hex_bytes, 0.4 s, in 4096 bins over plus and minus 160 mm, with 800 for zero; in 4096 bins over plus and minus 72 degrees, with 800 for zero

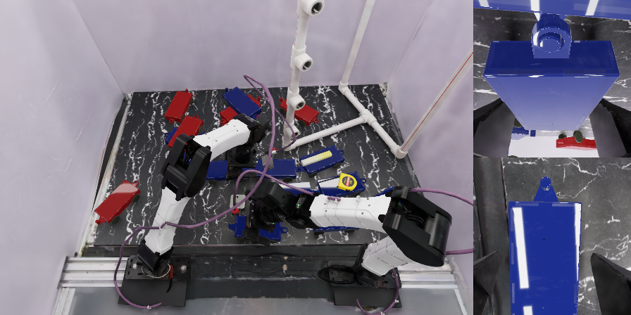R 6 881 306, -68 73 8, 9 -3 100, 91. L -71 900 518, -17 99 1, 6 2 -100, 71. Camera 939, -4 84 53, 100 5 0

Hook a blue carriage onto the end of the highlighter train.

7977F38478127D98110078037FB80F7F97FA8015D6
